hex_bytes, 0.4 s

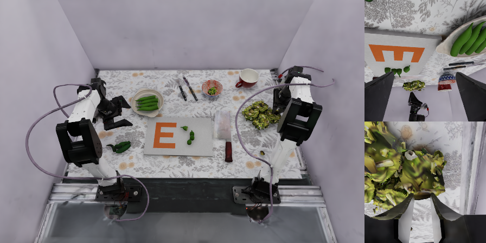R 468 856 592, 4 98 22, 98 0 -19, 23. L -272 801 532, 27 96 13, -22 -7 97, 92. Camera 934, -1 85 53, 100 2 0

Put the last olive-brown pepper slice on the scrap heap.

7F98098037F07F87FEA6680080080080080080000D
